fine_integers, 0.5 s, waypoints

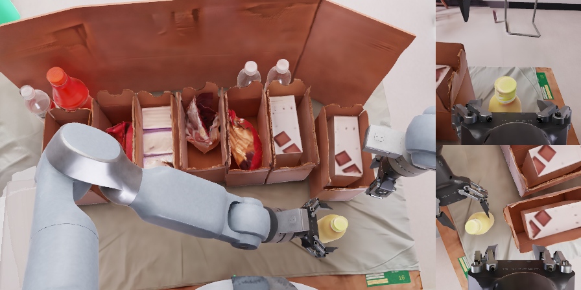R 335 -286 275, 1 1 -100, 96 -26 0, 58. L 241 -232 153, 6 -77 -64, -100 -7 0, 92. Camera 119 50 1172, 31 1 -95, 2 -100 0
33454,-28625,27508,-24965,-19052,-146,5792,24050,-23242,15276,17680,-16463,8326,9155

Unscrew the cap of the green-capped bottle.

27379,-25343,25349,-24785,-19175,47,5642,24526,-23913,9364,17234,-15795,8988,8766
